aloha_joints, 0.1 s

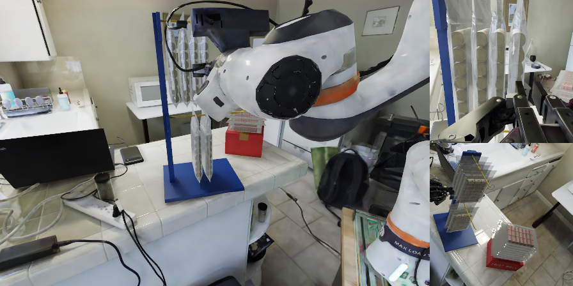R joints 2 -9 39 -118 -85 96 -70, 550 175 418, 71 -71 -2, -71 -71 0, 16. Camera 264 652 466, 46 -78 -42, -86 -51 0
[0.040, -0.164, 0.689, -2.054, -1.477, 1.678, -1.228, 0.18]

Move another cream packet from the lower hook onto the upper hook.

[0.044, -0.123, 0.716, -2.112, -1.511, 1.639, -1.135, 0.19]
